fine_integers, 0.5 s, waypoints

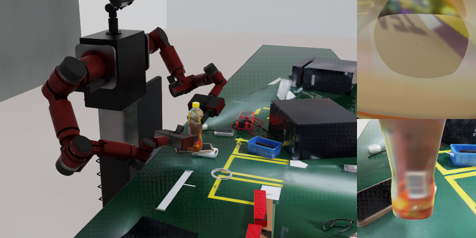R 392 -111 158, 24 95 -21, 97 -25 0, 78. L 409 -32 213, -18 -91 -38, -98 19 0, 58. Camera 943 -1741 866, -32 88 -34, 94 34 0
39158,-11130,15830,-15671,-12101,-12635,7774,40871,-3220,21295,13147,-16022,8882,5818

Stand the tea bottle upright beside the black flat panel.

40784,-4195,14356,-15607,-12116,-12631,7764,40871,-3220,21295,13132,-16017,8904,1858
